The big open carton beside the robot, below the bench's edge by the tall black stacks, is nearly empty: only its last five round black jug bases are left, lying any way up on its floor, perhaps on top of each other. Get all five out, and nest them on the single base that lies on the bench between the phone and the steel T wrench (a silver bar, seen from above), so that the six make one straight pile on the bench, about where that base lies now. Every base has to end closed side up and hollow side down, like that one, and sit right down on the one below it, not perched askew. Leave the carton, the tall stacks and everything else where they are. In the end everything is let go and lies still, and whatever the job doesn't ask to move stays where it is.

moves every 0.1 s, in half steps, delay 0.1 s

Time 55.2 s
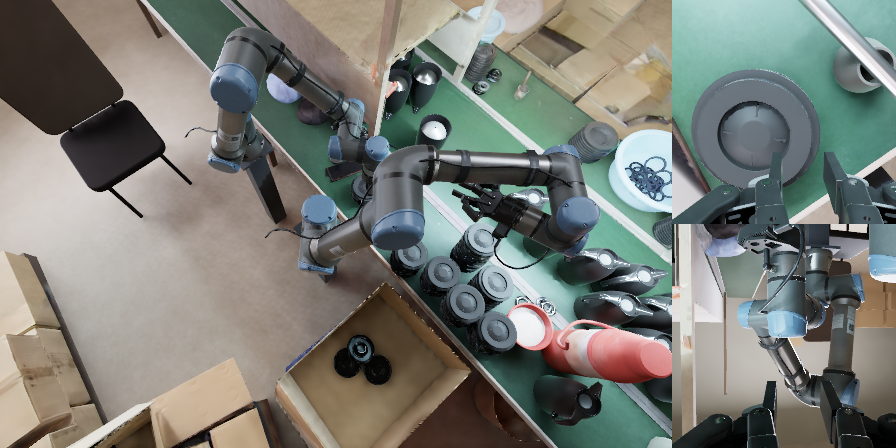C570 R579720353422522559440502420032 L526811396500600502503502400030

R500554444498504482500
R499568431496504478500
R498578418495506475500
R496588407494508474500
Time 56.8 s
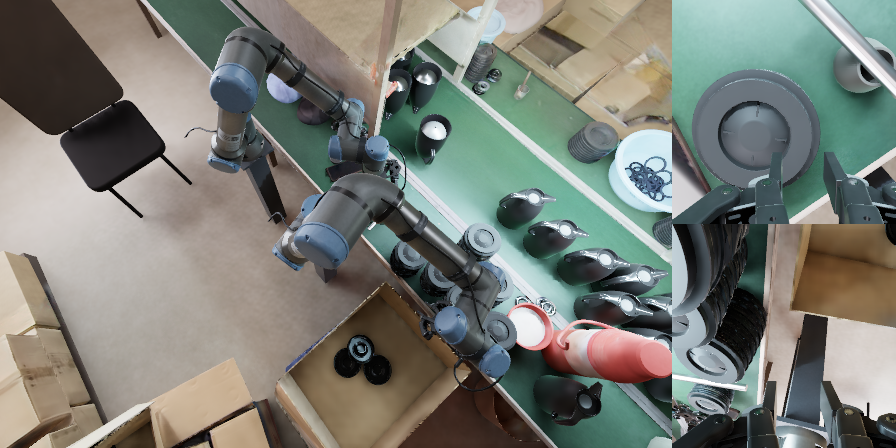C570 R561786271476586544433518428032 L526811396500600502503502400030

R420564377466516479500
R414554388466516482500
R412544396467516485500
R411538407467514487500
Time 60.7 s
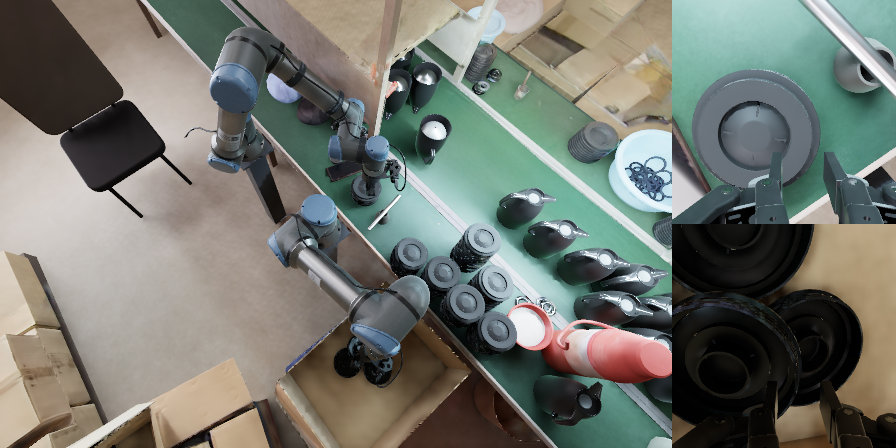C570 R515902239464592486440466428019 L526811396500600502503502400030

R498506499
R498506499
R499506497
R499504497
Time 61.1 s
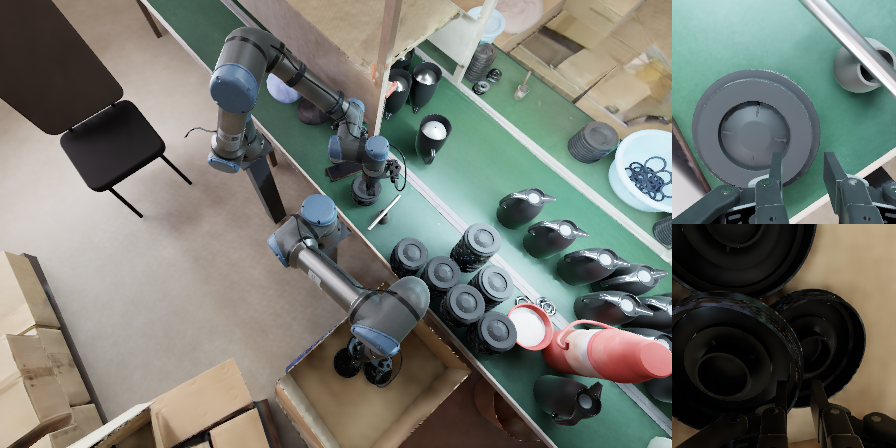C570 R514903239464592486440466428018 L526811396500600502503502400030

R499504497
R499504497
R499506497
R499506497
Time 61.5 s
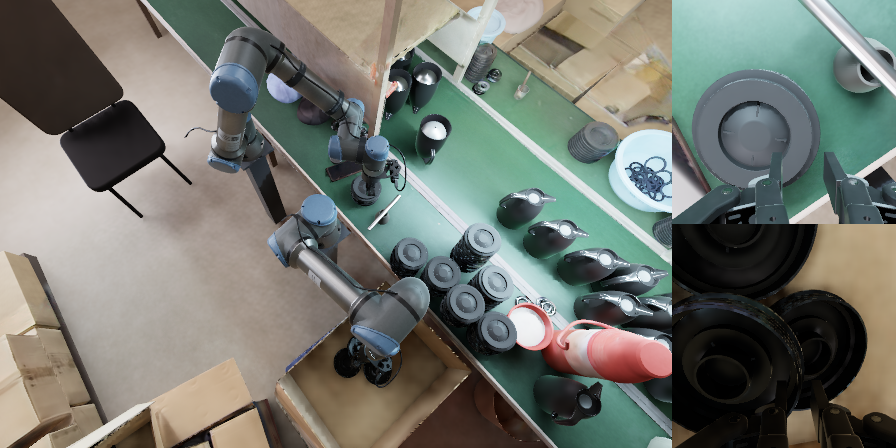C570 R514904238464592486440466428018 L526811396500600502503502400030

R499506497
R498506496
R499504497
R499504497
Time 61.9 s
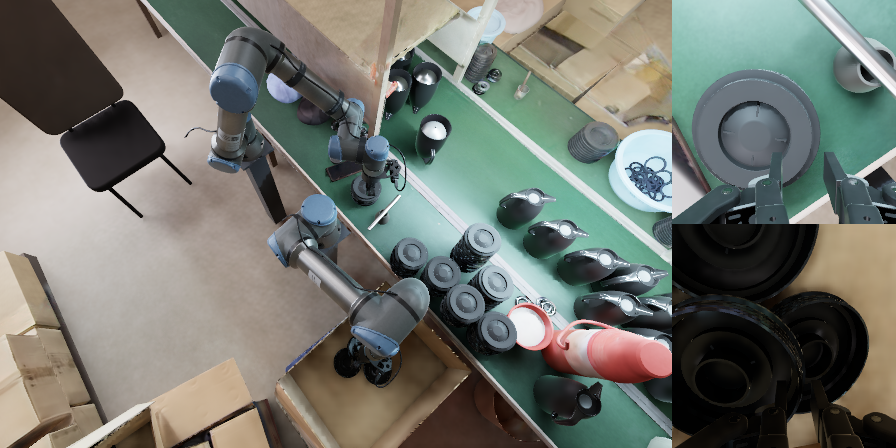C570 R514905238464592486440466428018 L526811396500600502503502400030

R499504497
R499506497
R498506496
R498504496
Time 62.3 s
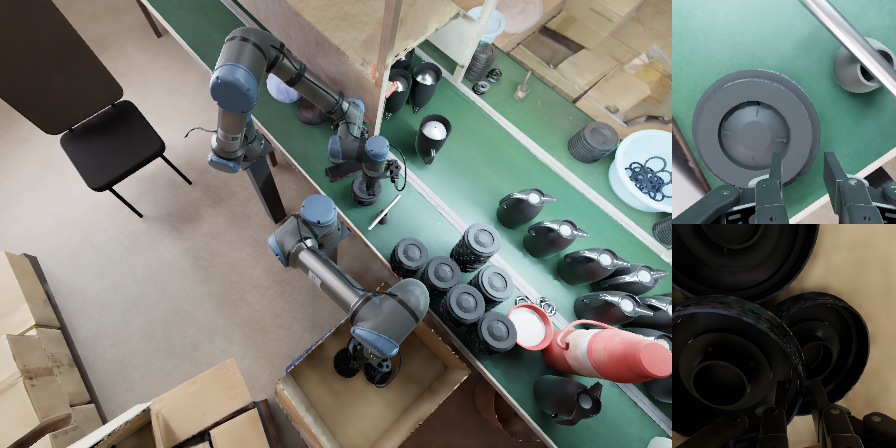C570 R514906238464592486440466428018 L526811396500600502503502400030

R498504496
R499504497
R499506497
R499506497
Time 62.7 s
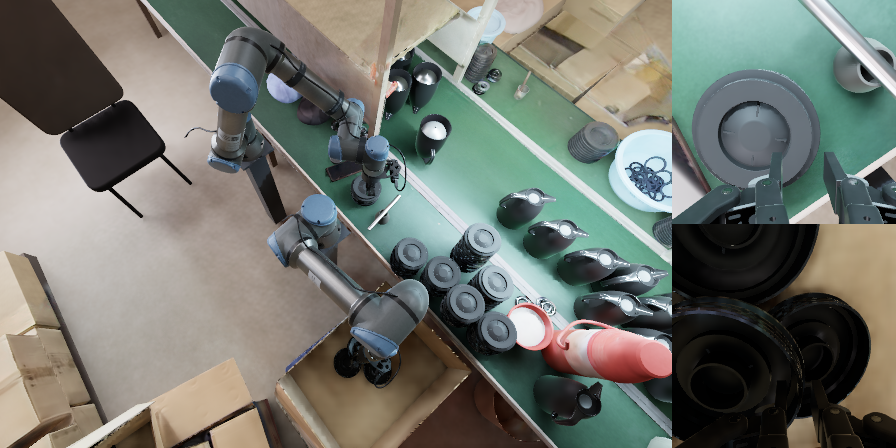C570 R514906238464592486440466428018 L526811396500600502503502400030

R498506496
R498504496
hold
hold
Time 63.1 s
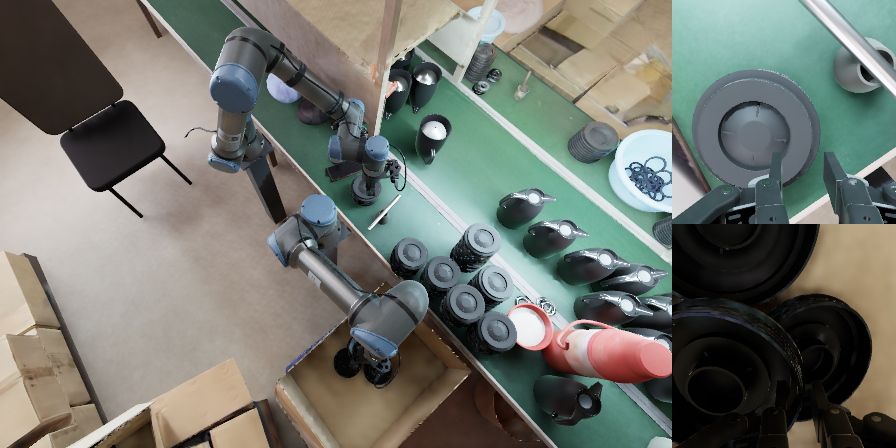C570 R513907237464592486440466428018 L526811396500600502503502400030

hold
hold
R500500500500500500482
R500500500500500500482
R500500500500500500483
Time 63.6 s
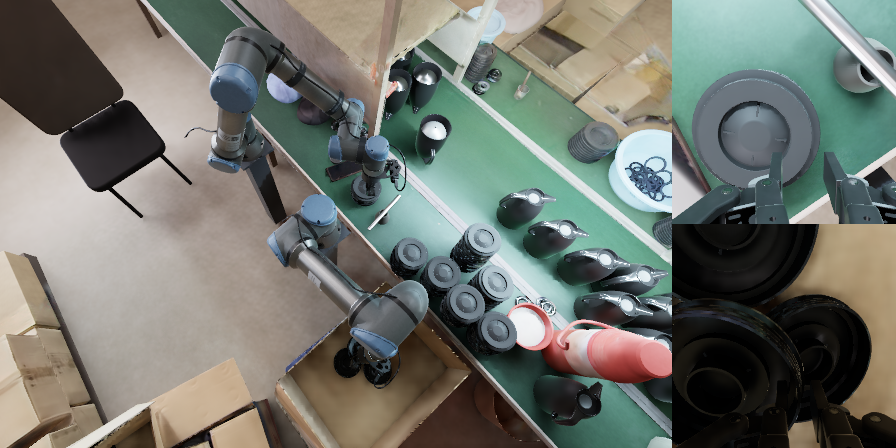C570 R513907237464592486440466428004 L526811396500600502503502400030

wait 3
R502490501
R502478501
R502452501
R503434499
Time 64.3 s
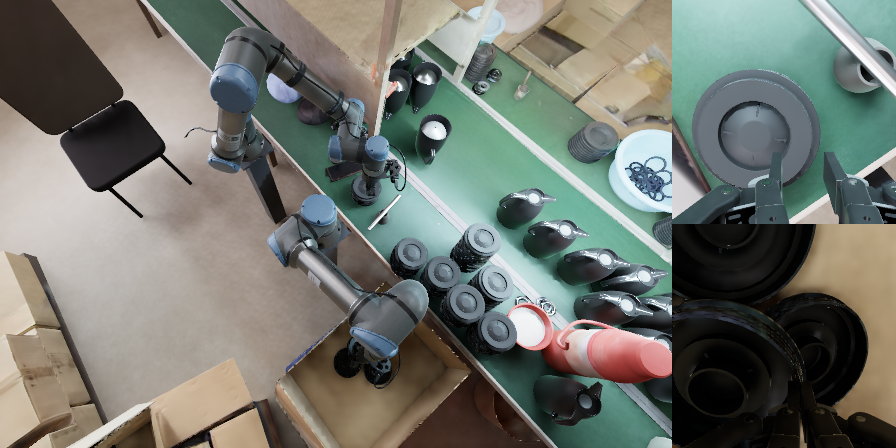C570 R513904237464592486440466428004 L526811396500600502503502400030

R503406499
R504390501
R506376502
R509376501
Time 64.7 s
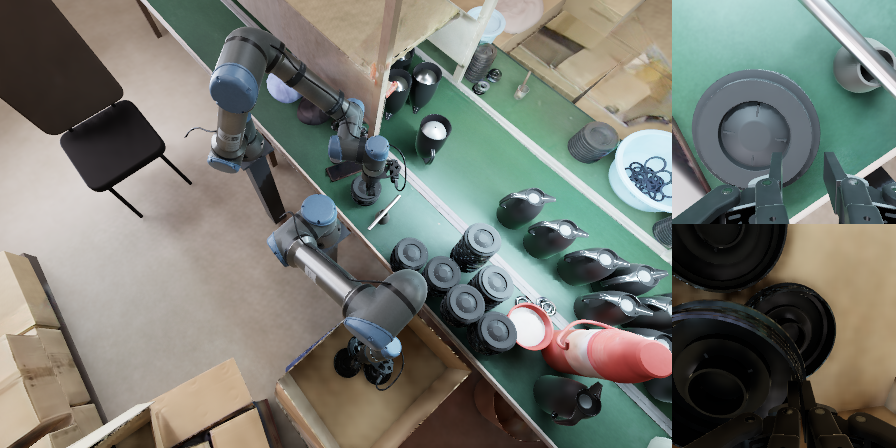C570 R514886237464592486440466428004 L526811396500600502503502400030

R511376502
R511378505
R512378508
R513378509500498500497
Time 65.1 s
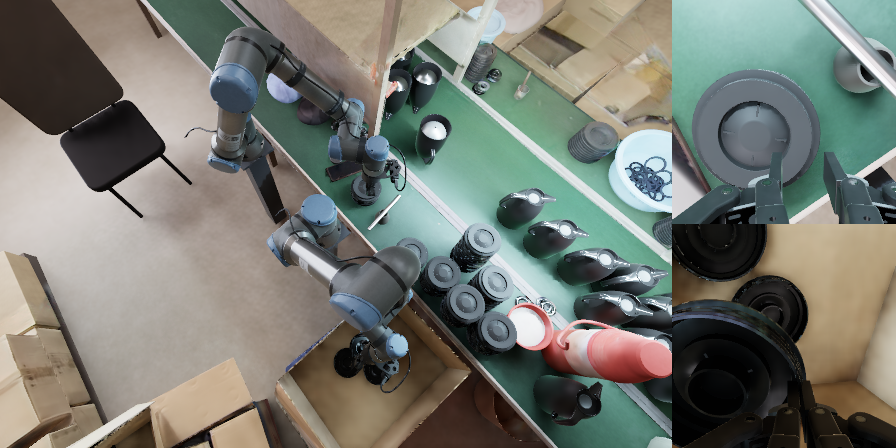C570 R515864238464592486440466428004 L526811396500600502503502400030

R517378514503494499497
R518380520503492499497
R520382528504492501497
R520384531503492502497
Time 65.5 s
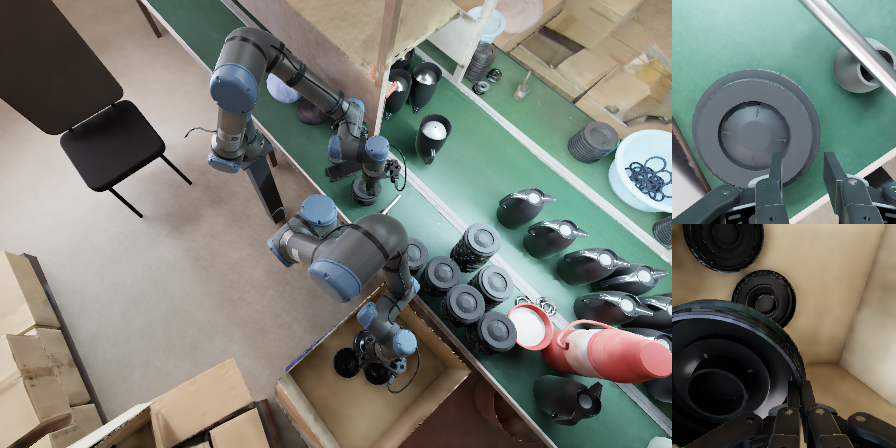C570 R518842241465592486443467425004 L526811396500600502503502400030

R523388540503490502497
R526390547503490502497
R524410550504492501497
R521426544504494501497
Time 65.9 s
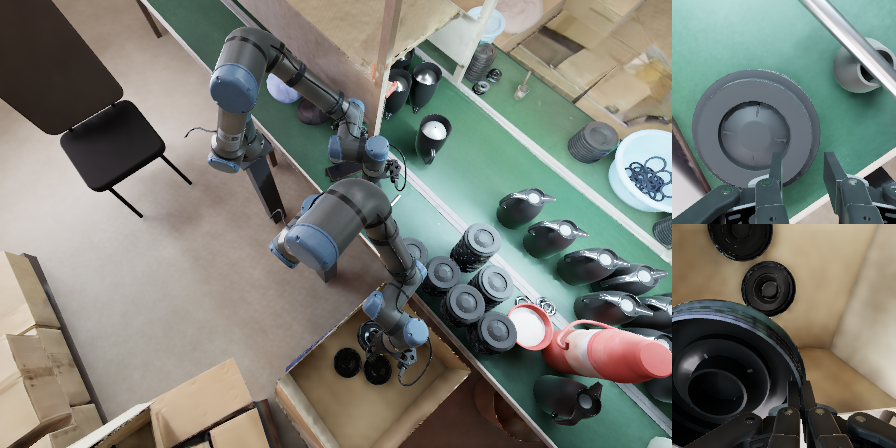C570 R523823249464592486448468421004 L526811396500600502503502400030

R513460526
R506482512
R501500503
hold
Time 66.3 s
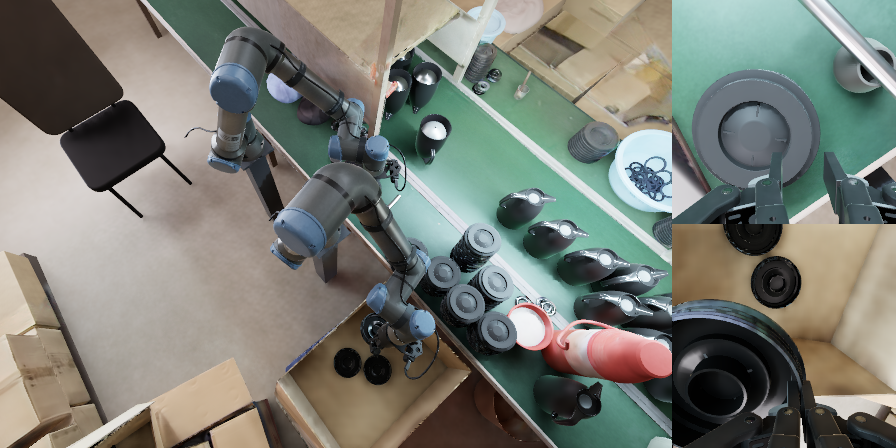C570 R524818252464592487449468420004 L526811396500600502503502400030

hold
R505484513502498504497 L505490496499500494500
R510468524505498506497 L510480492497502486500
R519444542509496511497 L516464487493506475500
R524434553512496511497 L519454484490508469500
R530422569516496516497 L525444481489510463500
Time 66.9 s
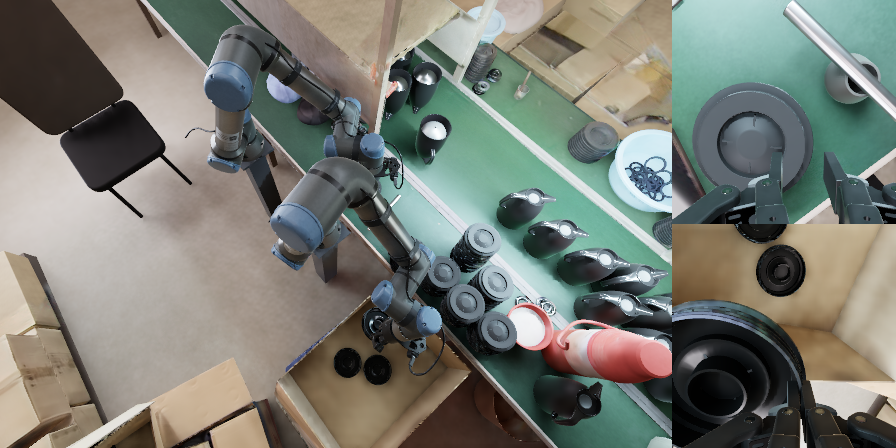C570 R527810258459591491452470417004 L529805394513599498500498400030

R533420576519496518497 L528438480488510460500
R537418584523498523497 L529436479488510458500
R536420585525498524497 L527436478488510458500
R536422588526498525497 L529436479488510458500
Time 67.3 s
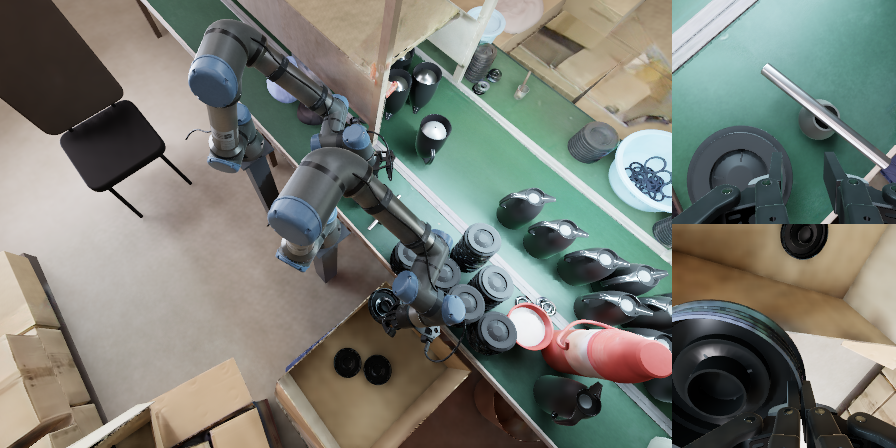C570 R533796273447585502457475413004 L534794390538592490493492401030

R535424590526498525497 L529436479488512458500
R536426593528500526497 L529434479486512457500
R536428593528502526497 L526436479488510458500
R536430595531502526497 L526434479488510458500
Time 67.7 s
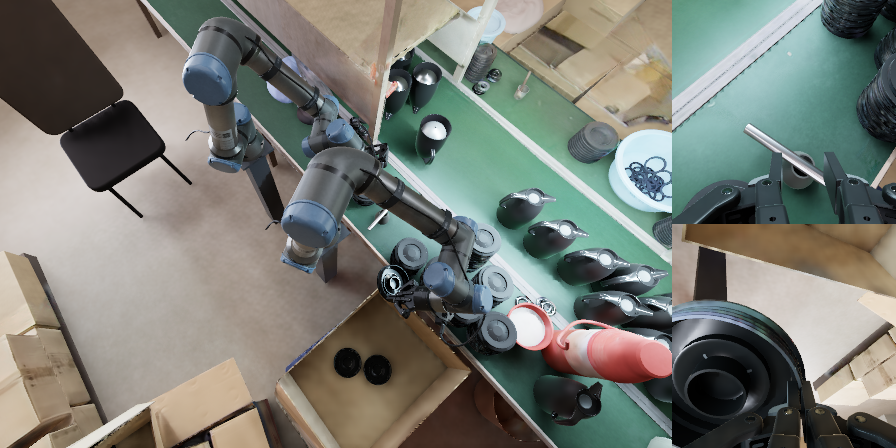C570 R539782290434573516461484409004 L540782387561577479483487402030

R536430595531502526497 L526436479488510458500
R536430595533504525497 L529438479487512459500
R538430594532504527497 L529438479487510459500
R539432595532506524497 L529438479487510459500
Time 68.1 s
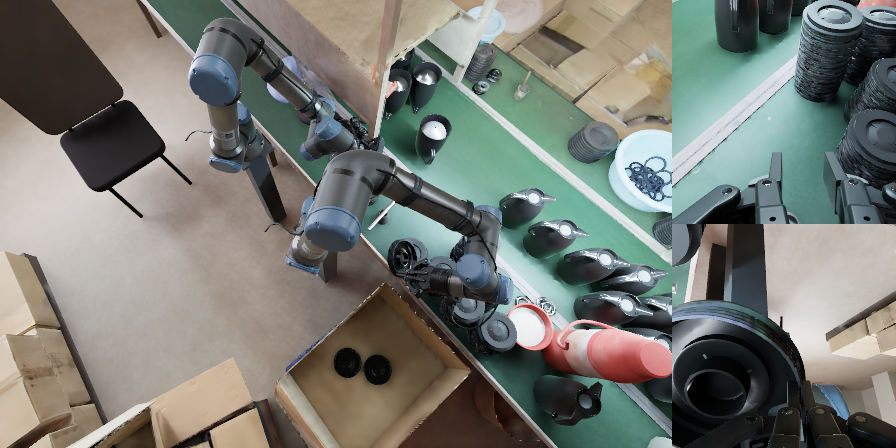C570 R545769307423557531461496408004 L545769383577556469473485405030

R538432597532504524497 L526438479488510458500
R538432597530506523497 L526438479488510458500
R538432597530506523497 L526436479488510458500
R538432597529508522497 L529436479488510458500
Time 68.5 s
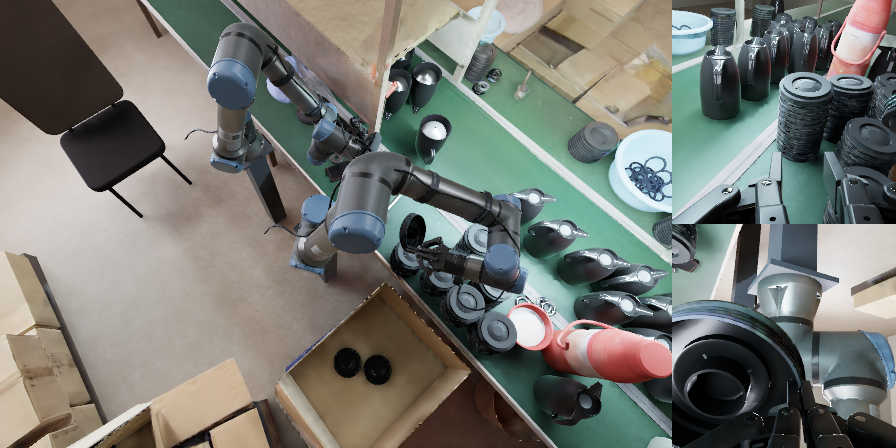C570 R552757324417537542457508410004 L550757379587531461463487408030

R538434597528508519497 L528436480488512458500
R538434597526506518497 L529436479488510458500
R538434597523506516497 L526436479487510459500
R538432597521506515497 L527436478487510459500
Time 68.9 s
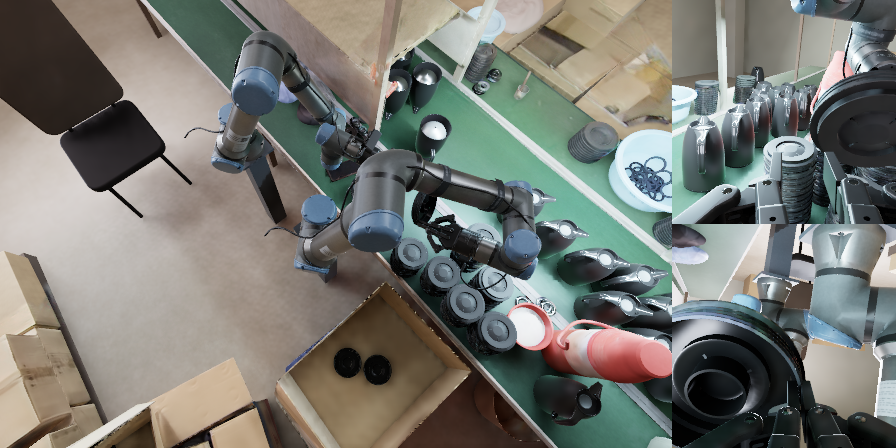C570 R559745342416519551452517414004 L555745375589503454454491412030

R536434595520506514497 L526438479488512458500
R534442584515504510497 L524444483490510462500
R531450575508504506497 L520452485491508467500
R523462555 L515464489493506478500
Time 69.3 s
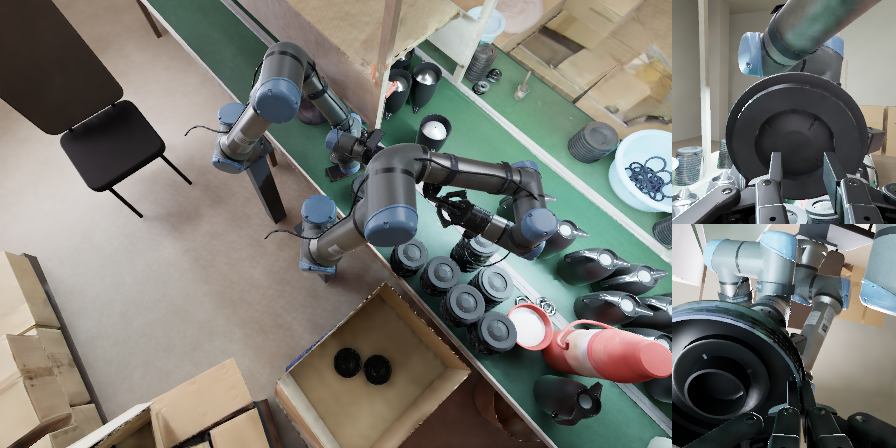C570 R565734358417509555448522418004 L559734372583479449447497415030

R517472543 L512474489494504481500
R507486522 L507488493497502491500
R503492509 L502498497
hold
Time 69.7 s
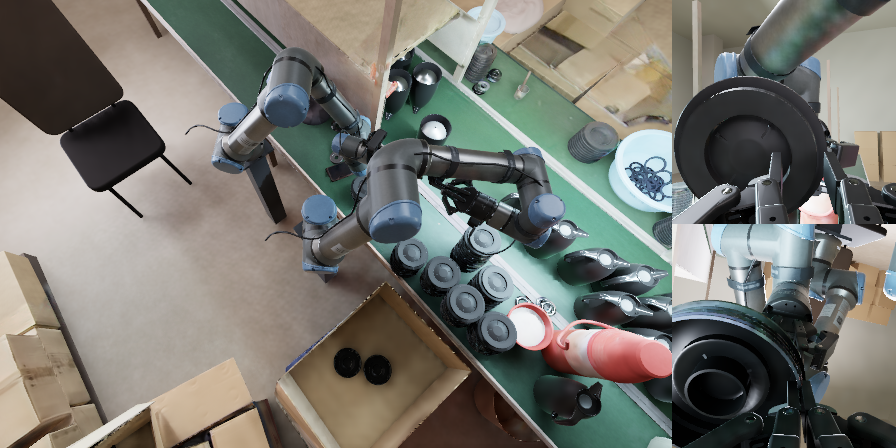C570 R567730363417508555447522418004 L561730371580471448445499416030

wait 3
L501500498
L504498498502502501500
L505498496
L505498496
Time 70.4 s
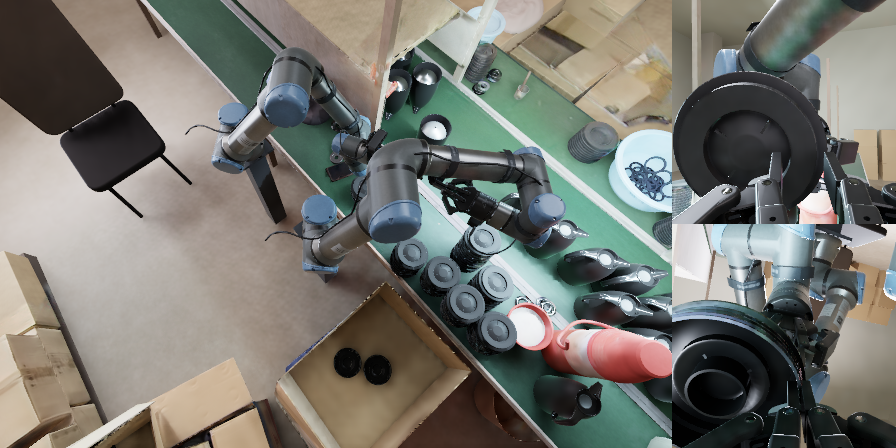C570 R567730363417508555447522418004 L561730370580472447445499417030

L505498496
L505498496502500501500
L507498497
L505498496
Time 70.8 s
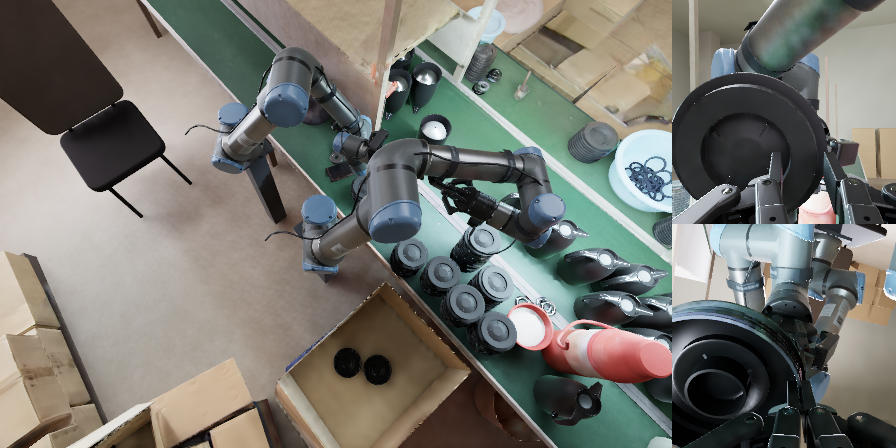C570 R567730363417508555447522418004 L562730370580472447445500417030

L505498496
L505498496
L507498497
L505500496
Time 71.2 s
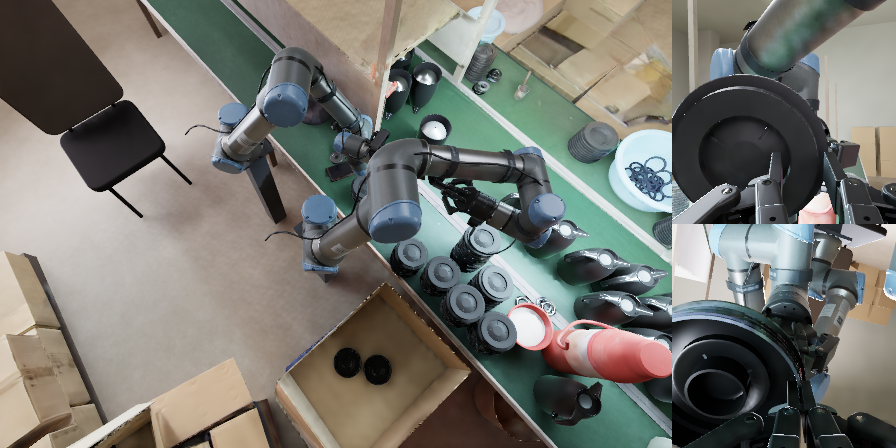C570 R567730363417508555447522418004 L563729369580472447445500417030

L505502496499502502500
L505502496
L505502496
L507502497
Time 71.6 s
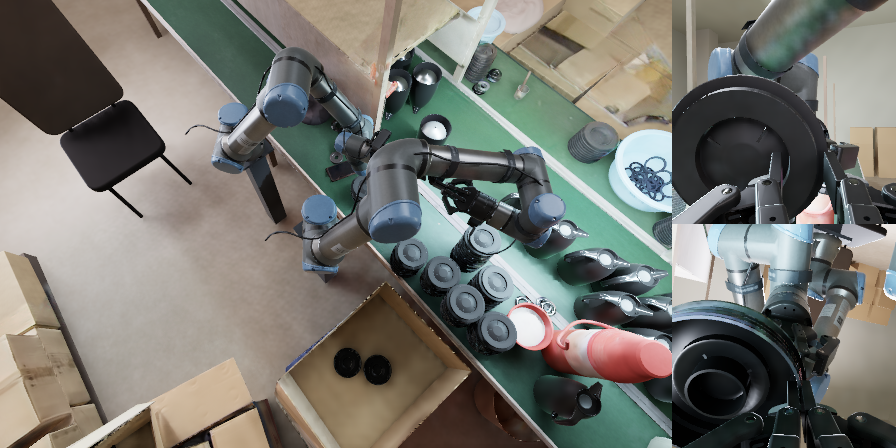C570 R567730363417508555447522418003 L563729369580472446444499417030

L507502497
L506502499
L504502498
L504502498
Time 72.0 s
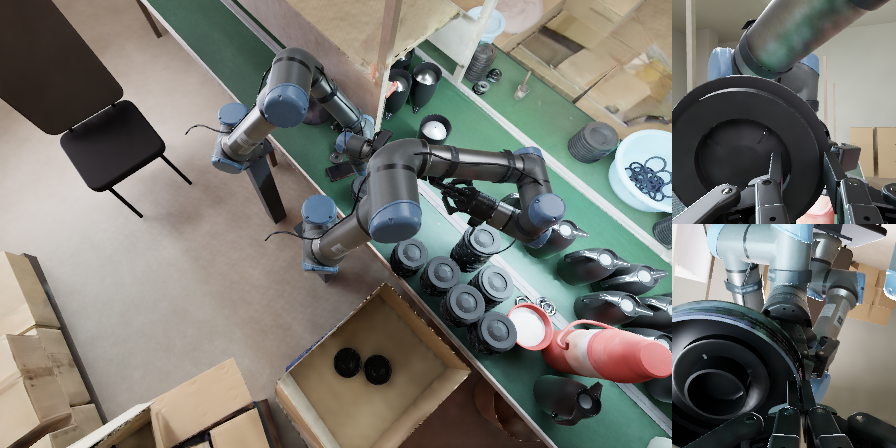C570 R567730363417508555447522418003 L564729368580472446444499417030

L504502498
hold
hold
hold
L501500498500500500469
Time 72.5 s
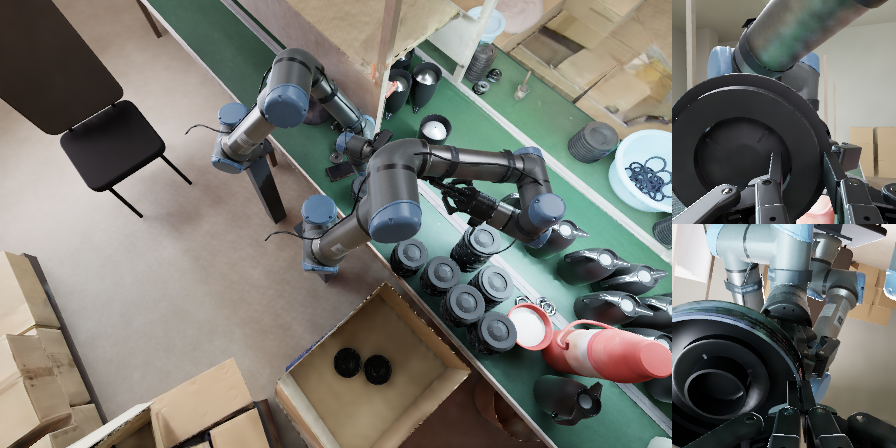C570 R567730363417508555447522418003 L565729368580472446444499417030

L500500500500500500469
L500500500500500500471
L500500500500500500478
L500500500500500500478
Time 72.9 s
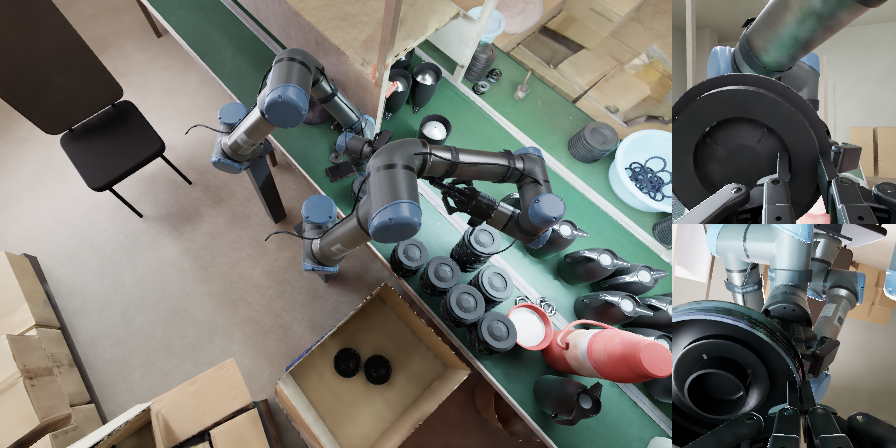C570 R567730363417508555447522418003 L565729368580472446444499417021

L500500500500500500478
R500500500500500500528
R500500500500500500528
R501500498500500500528
R501500498500500500516
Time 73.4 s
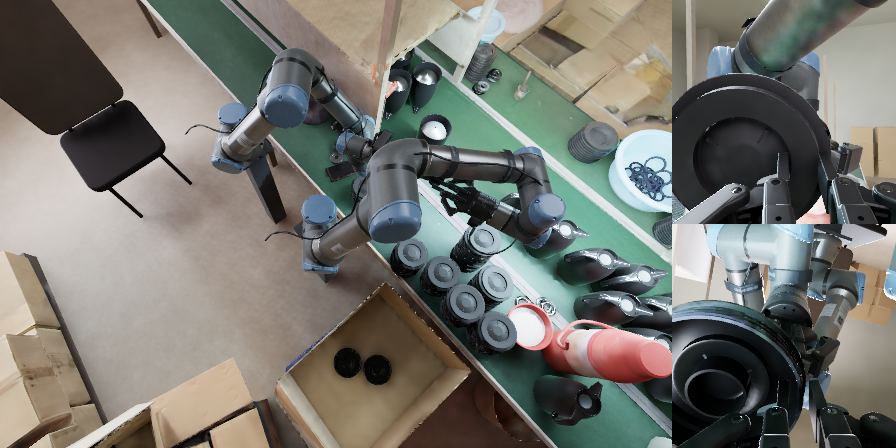C570 R567730363417508555447522418028 L565729368580472446444499417021

R504498498
R505498496
R515490489
R524482480
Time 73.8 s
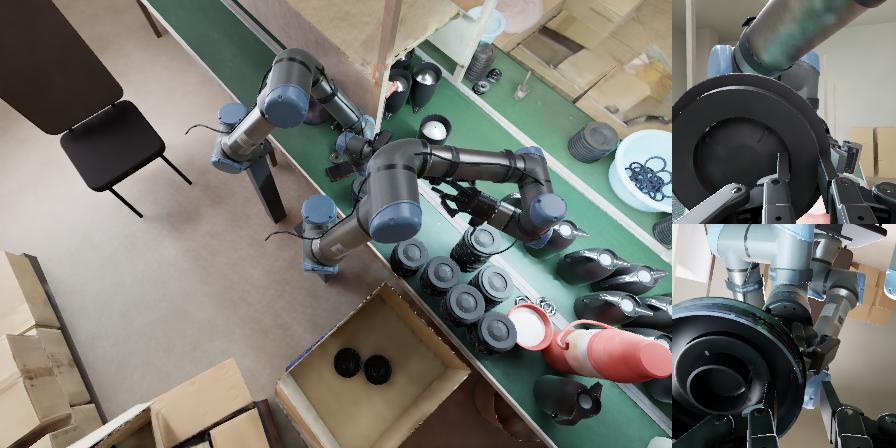C570 R568729362417509556447522418032 L565729368580472446444499417021

R540470467
R547462460
R548462458
R542466463
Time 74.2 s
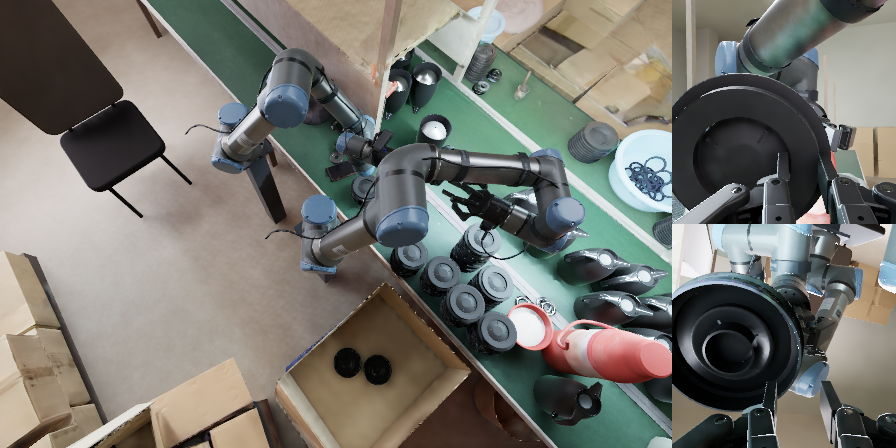C570 R576722356417509556447522418032 L565729368580472446444499417021

R525482478
R511494491
hold
hold
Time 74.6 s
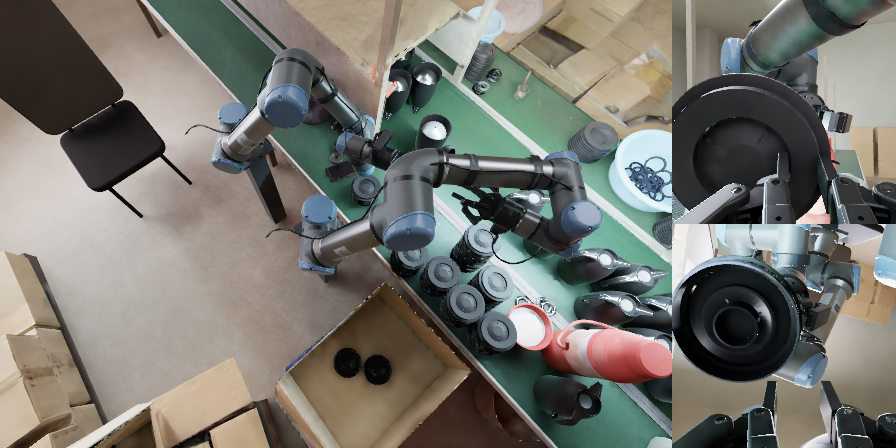C570 R579720353417509556447522418032 L565729368580472446444499417021

L502502501
L506506502501498506490
L515514503501498513490
L524520504501496520490
L528526505500496522490
L534536507500492529490
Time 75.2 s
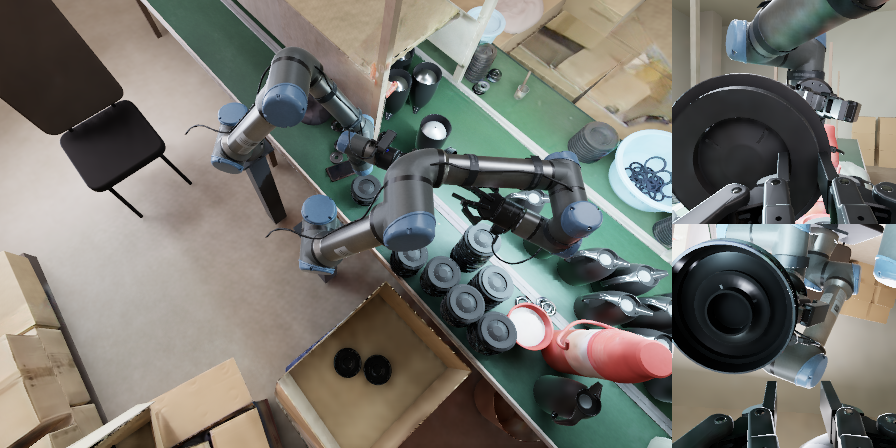C570 R579720353417508556447522418032 L569733369583481448446494416021

L536546508501492534490
L536556510502490540490
L534566514503490541490
L529576515503490546490
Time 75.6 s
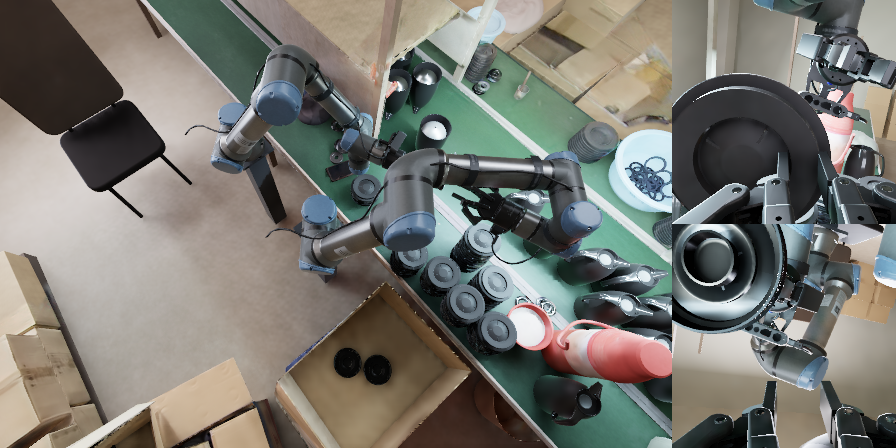C570 R579720353417508555447522418032 L575743371588502453454483413021

L521586515505490549490
L512594518505488552490
L501600520508488552490
L489606524510486553490
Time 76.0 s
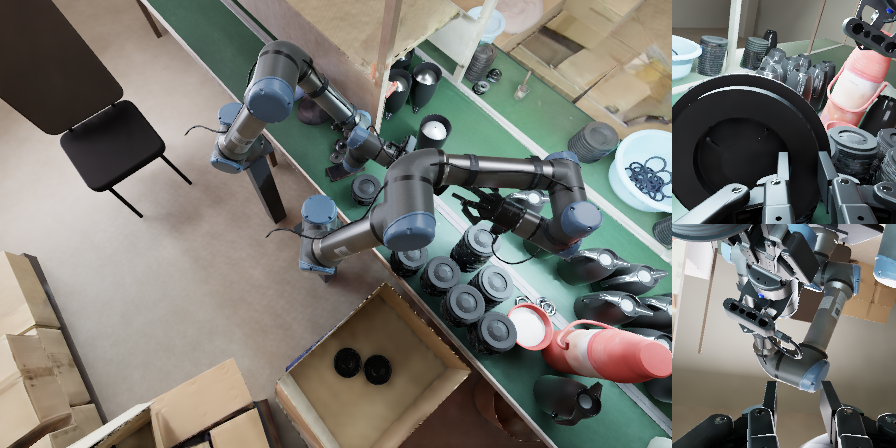C570 R579720353417508556447522418032 L578761374586532460468473409021

L475610526511488554490
L459610528512488557490
L445608530515488556490
L431606533515488556490
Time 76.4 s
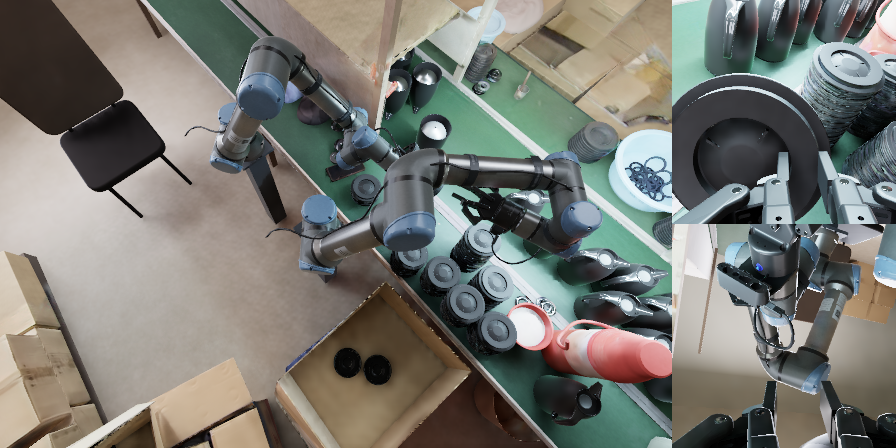C570 R579720353417508556447522418032 L572781379571564470485472405021

L420600535517490553490
L409592537517490553490
L403582538518492551490
L398572539518492549490
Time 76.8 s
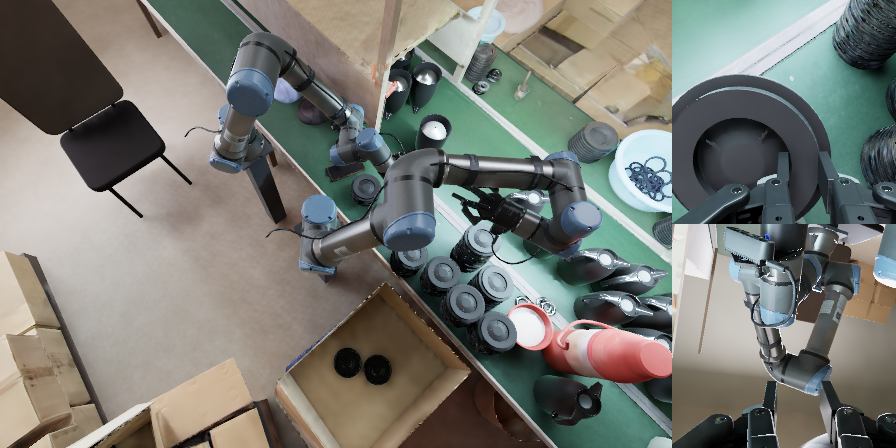C570 R579720353417508556447522418032 L556799386547587482499480402021

L396560538517494546490
L395550537517496543490
L400540533516496540490
L405532532515498535490
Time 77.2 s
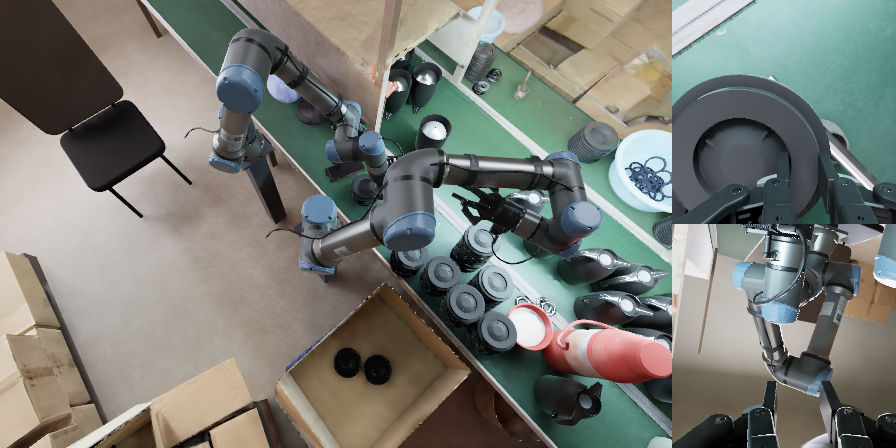C570 R579720353417508556447522418032 L538810392521598493506491401021

L416524530514498529490
L427516525512500525490
L440510520510498521490
L457506514507500515490
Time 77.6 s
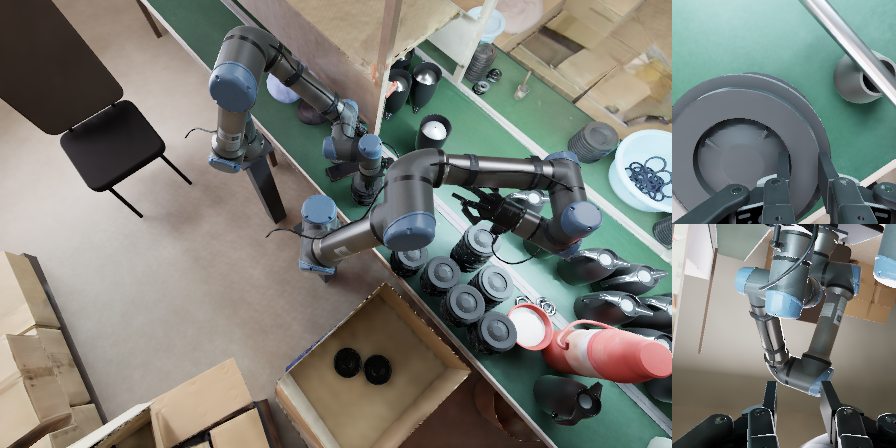C570 R579720353417508556447522418032 L524813397504600501508500400021

L474502509504500508490
L488500504
L496498502
hold
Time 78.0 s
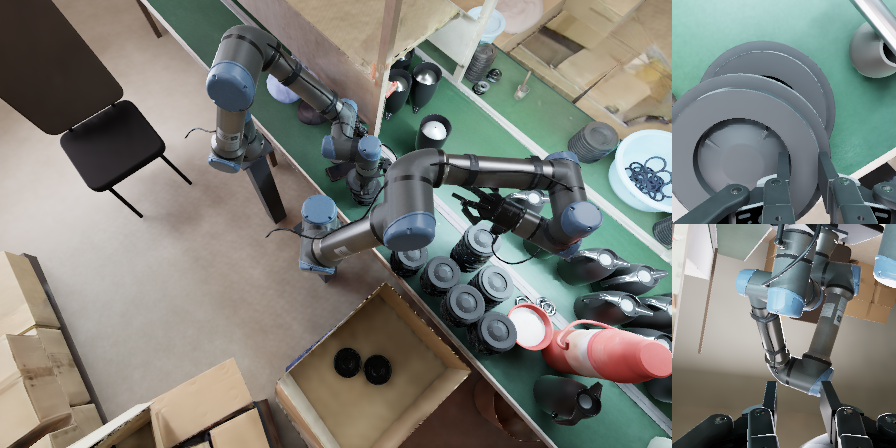C570 R579720353417508556447522418032 L520814398500600502508502400021

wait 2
L512504496
L537518489
L547526484
L532520488
L511508495
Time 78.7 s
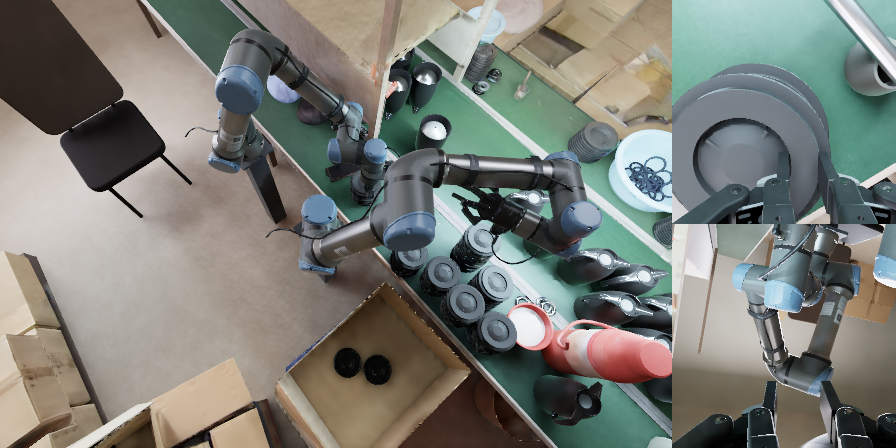C570 R579720353417508556447522418032 L526817397500600503508503400021

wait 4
L500502500
L500504500
L500506500
L499506502
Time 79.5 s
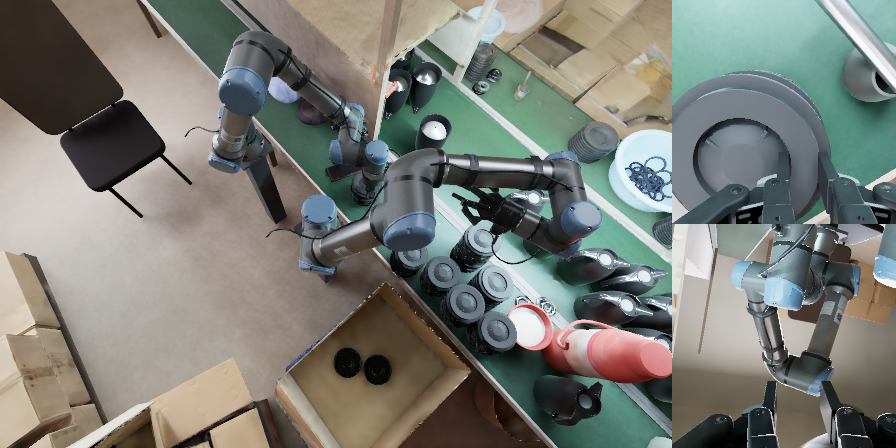C570 R579720353417508556447522418032 L527818396500600503508502400021

L497506501
L497504501
L497506501
L497506501
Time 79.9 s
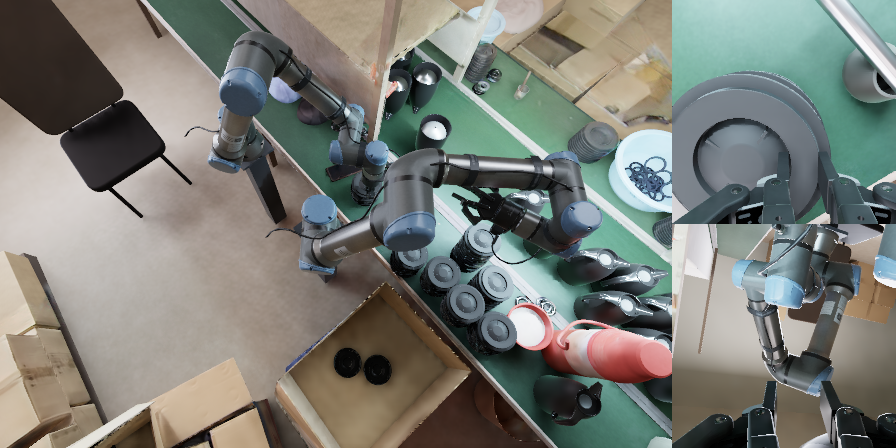C570 R579720353417508556447522418032 L527818396500600503508502400021

L497508501
L497508501
L497506501
L497504501
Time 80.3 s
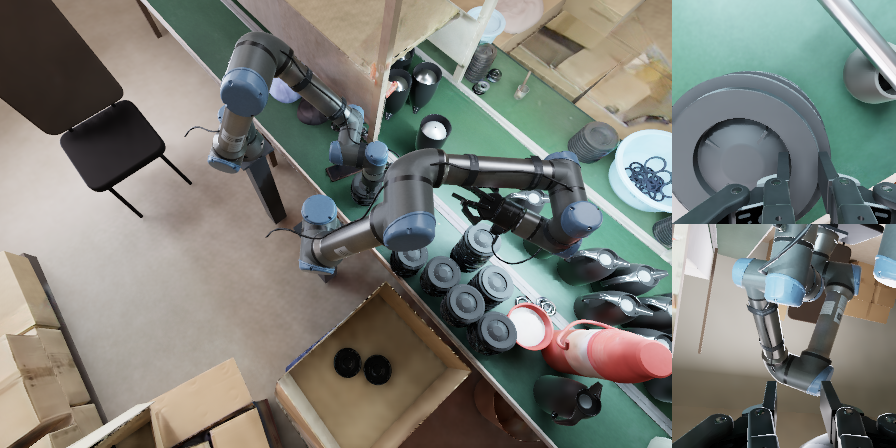C570 R579720353417508556447522418032 L527819396500600503508502400021

L497506501
L497508501
L500506500
L500504500
hold
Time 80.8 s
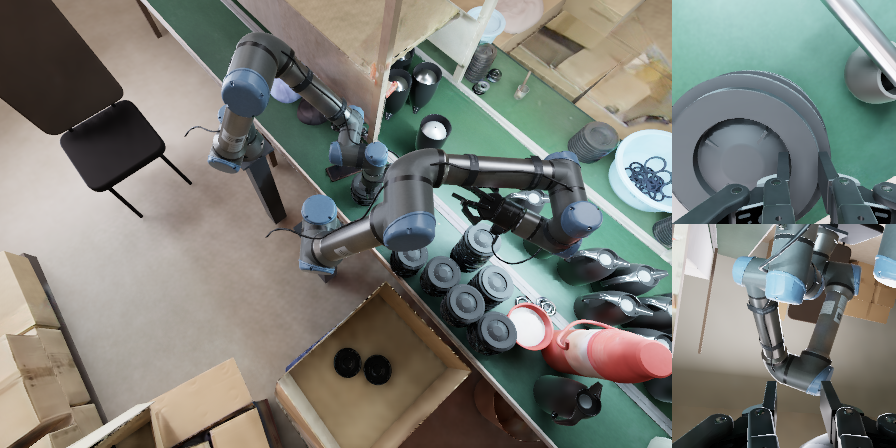C570 R579720353417508556447522418032 L527820396500600503508503400021

hold
hold
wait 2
L500500500499500502514
L500500500499500502509
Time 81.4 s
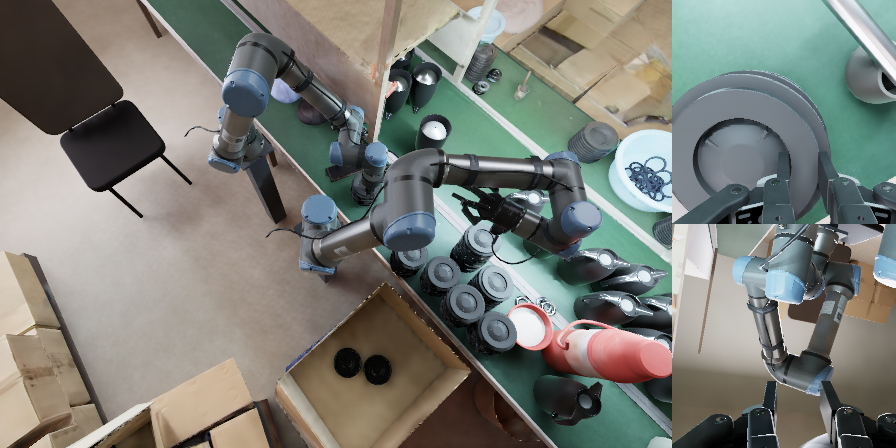C570 R579720353417508556447522418032 L527821396500600503508503400021

L500500500499500502509
hold
L499498502
L500496500
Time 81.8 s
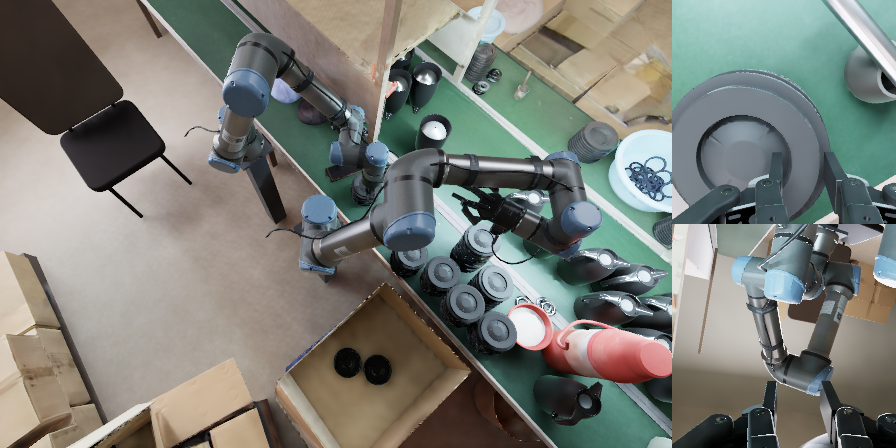C570 R579720353417508556447522418032 L527820397499600502508502400030

L500488500
L500480500
L500454500
L501436498
L501426498
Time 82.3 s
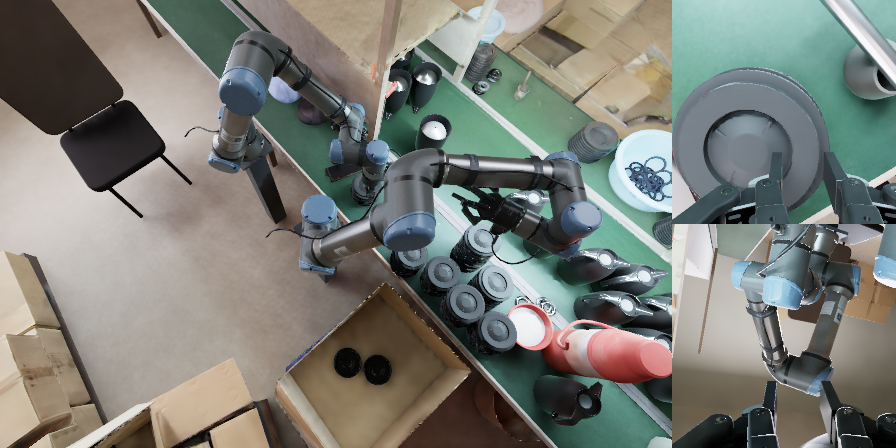C570 R579720353417508556447522418032 L526814397499600502508502400030

L501432498
L500458500
L500480500
hold
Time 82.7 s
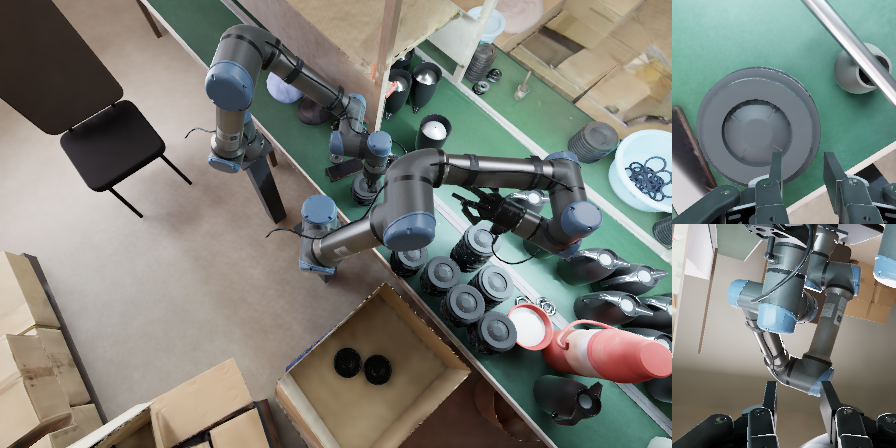C570 R579720353417508556447522418032 L527806397499600502508502400030

hold
R501502496
R499512487503500495500
R498524474505502489500
R497540462507502483500
R496550449506504477500
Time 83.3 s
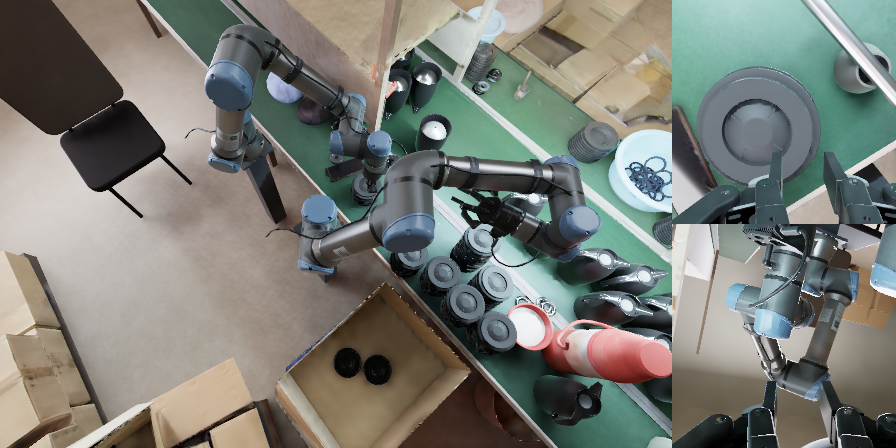C570 R579724350418511557448527419032 L526806397499600502508502400030

R495564436506504473500
R494574423508506467500
R491584414506504463500
R488590404507504458500
